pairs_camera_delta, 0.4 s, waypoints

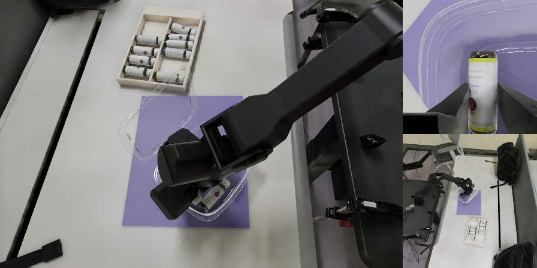R -36 106 554, -43 41 80, 65 -48 59, 22. Camera 577, -2 -45 -89

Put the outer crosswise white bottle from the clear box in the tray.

position x=-8 y=-84 z=-131 rotation rx=+11.2 ry=-15.1 rz=-7.9 grip=-5
